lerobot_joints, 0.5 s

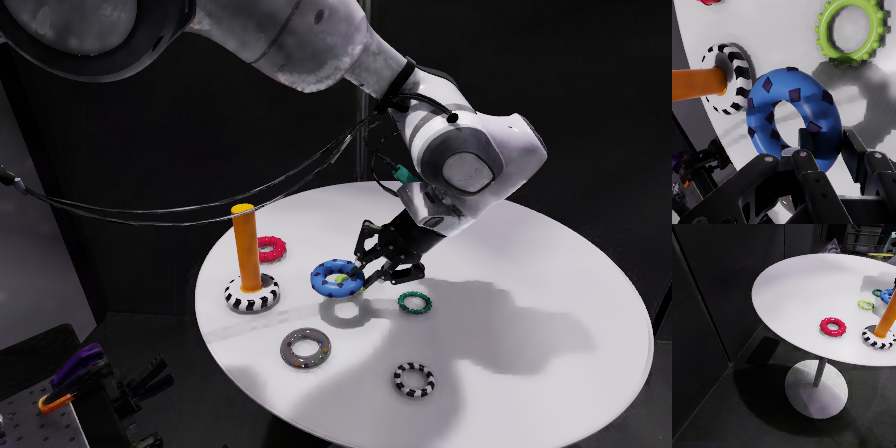R joints -19 50 -2 -75 24 91 117, 587 -109 86, -35 53 -77, 45 -62 -64, 29. Camera 178 -483 491, 60 64 -48, 73 -69 -1
{"j1.pos": -18.9, "j2.pos": 50.2, "j3.pos": -1.9, "j4.pos": -75.5, "j5.pos": 24.3, "j6.pos": 91.0, "j7.pos": 116.7, "grip.pos": 33}

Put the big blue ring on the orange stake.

{"j1.pos": -14.8, "j2.pos": 33.2, "j3.pos": -1.2, "j4.pos": -84.5, "j5.pos": 21.4, "j6.pos": 81.9, "j7.pos": 118.7, "grip.pos": 16}
